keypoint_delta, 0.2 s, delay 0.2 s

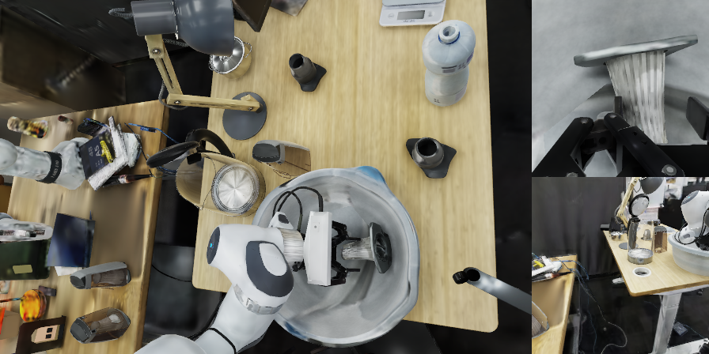R -166 818 -12, 58 81 -5, -6 -2 -100, 63. Camera 869, -42 88 20, 90 43 0

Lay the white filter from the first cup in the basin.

R505501497500498507498501498
